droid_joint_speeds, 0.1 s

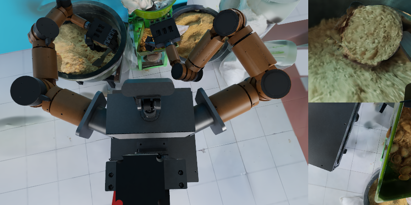R joints 14 97 140 103 26 -104 -45, 378 -32 668, 1 11 -99, -93 38 4, 32, tips -96 -78 145, -92 -109 148, -67 -125 145, -37 -90 43, -19 -109 35. L joints -13 62 -136 33 -34 96 113, 446 287 476, -5 8 -100, 14 -99 -8, 61, tips -94 72 151, -111 134 153, -86 153 151, -37 91 42, -18 109 35. Camera -221 -20 1591, 25 0 -97, -3 -100 -1

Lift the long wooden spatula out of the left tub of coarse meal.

[0.00, 0.00, 0.00, 0.00, 0.00, 0.00, 0.00, 0.79, 0.000, 0.000, 0.000, 0.000, 0.000, 0.000, 0.000, 0.000, 0.000, 0.000, 0.000, 0.000, 0.000, 0.000, 0.000, 0.03, 0.01, 0.00, -0.01, 0.00, 0.00, 0.03, 0.60, 0.000, 0.000, 0.000, 0.004, -0.009, -0.012, 0.000, 0.000, 0.000, 0.000, 0.000, 0.000, 0.000, 0.000, 0.000]
